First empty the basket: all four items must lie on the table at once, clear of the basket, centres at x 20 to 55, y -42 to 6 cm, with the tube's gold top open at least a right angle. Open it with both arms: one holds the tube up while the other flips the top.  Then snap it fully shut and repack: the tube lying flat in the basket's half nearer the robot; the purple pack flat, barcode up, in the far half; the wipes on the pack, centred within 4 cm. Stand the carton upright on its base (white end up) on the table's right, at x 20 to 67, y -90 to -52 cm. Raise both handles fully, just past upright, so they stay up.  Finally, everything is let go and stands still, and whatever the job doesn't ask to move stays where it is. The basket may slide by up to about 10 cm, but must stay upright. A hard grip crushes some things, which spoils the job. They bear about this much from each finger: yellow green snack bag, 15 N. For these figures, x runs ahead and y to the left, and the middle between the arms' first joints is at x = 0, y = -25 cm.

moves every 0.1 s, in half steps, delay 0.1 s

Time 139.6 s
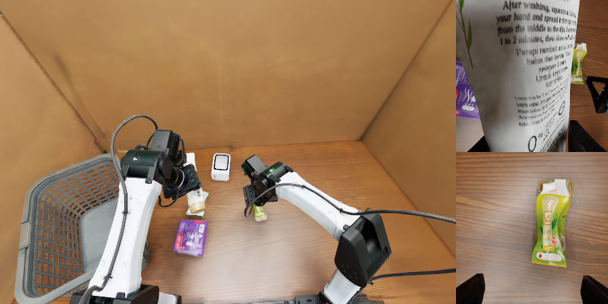C547 R526674348494597523599502516069 L468631335523590537592467524042

R501520526450504496500 L349438483535478558500
R499524528458504500500 L343452477528462545500
R498530532466504502500 L343466471518450537500
R493536526476502505500 L355496473503442522500
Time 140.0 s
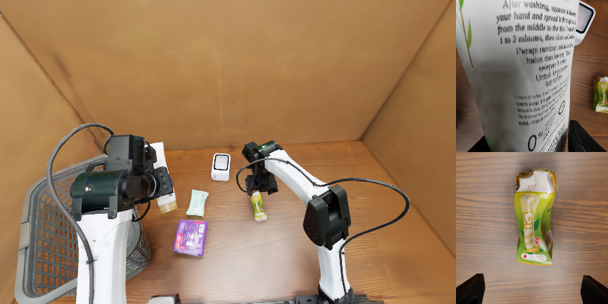C547 R530679356502600497600499509069 L449617328500582557593479530042

R487542521482498505500 L365512482497438512500
R482534505488496505500 L373520484490436502500
R482526497492496506500 L379520480486434493500
R480510491494496506500 L381518478488432491500
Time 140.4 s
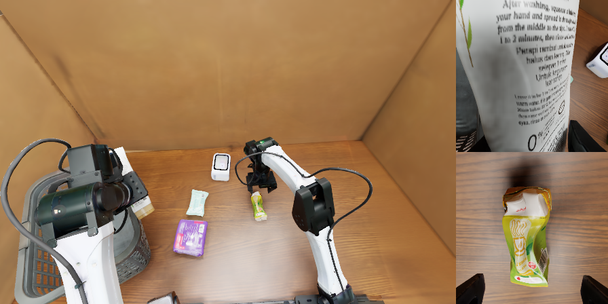C547 R532686361503599488600498508069 L432616321483580557581478555042

R483502487494498506500 L383512482494432492500
R482502489496498506500 L385514481498432492500
R483500487496498506500 L385518477500432490500
R483500485496498504500 L387528477500432490500
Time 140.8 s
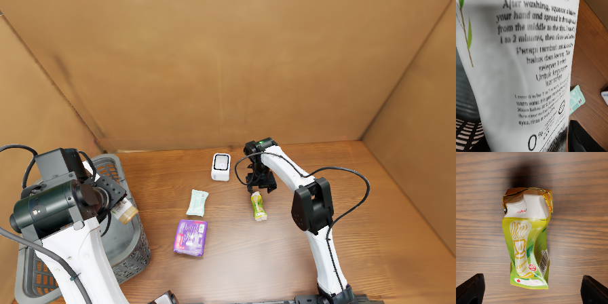C547 R531687361502599488600498508069 L418616316472582550557472577042

R483500487496498504500 L387538479499432488500
R485500487496498504500 L395568477491432480500
R488500489 L397592477483432471500
R492500494 L409626480480436467500
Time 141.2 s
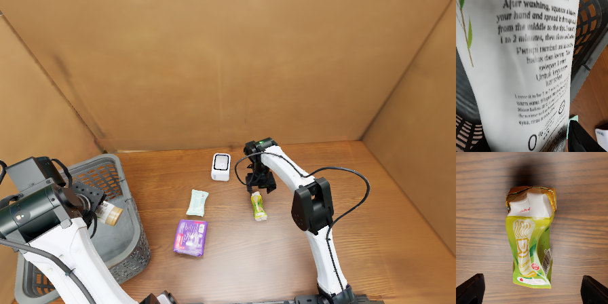C547 R531687361501599487600500508069 L406619311465583543528465589042

R494500494 L421646482478440467500
R496500496 L441662481477448473500
R496500498 L451666482481452479500
L459666478481456483500
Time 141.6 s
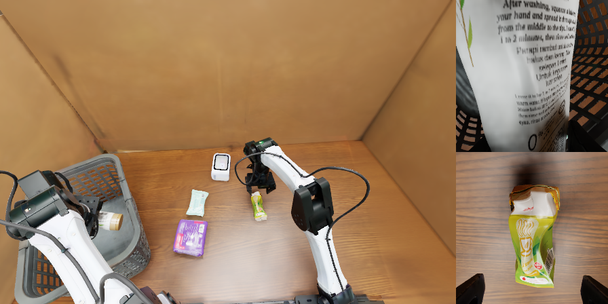C547 R530687361500599487600501508069 L398640311472591532499467594042

L463658470481456485500
L466652466481456487500
L468654464481456487500
L474654461473454479500
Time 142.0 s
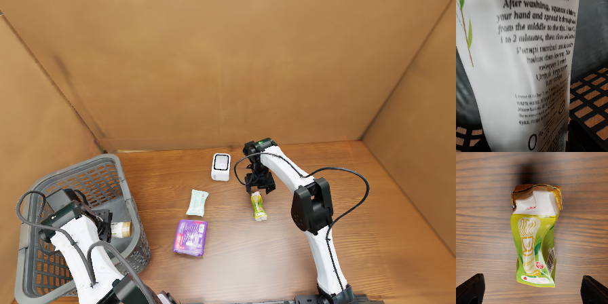C547 R530687361500599487600501508069 L396663311477594526480470593042

L480654457465452468500
L484632455462454464500
L490610455460456462500
L490604461467468474500
